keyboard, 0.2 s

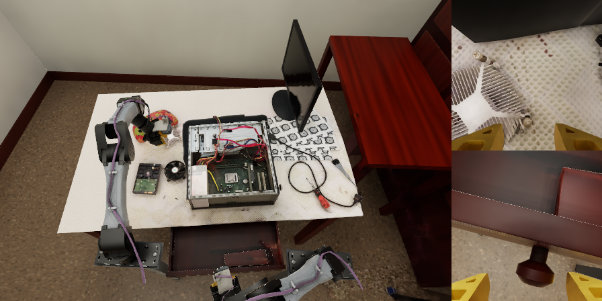R -6 1052 55, -18 79 59, 95 -2 31, 49. L -283 926 626, 52 85 -4, -5 -2 -100, 30. Camera 1003, 0 85 52, 100 0 0

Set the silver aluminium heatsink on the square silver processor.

R> d4 r23 s16 L> d1 f8 x1
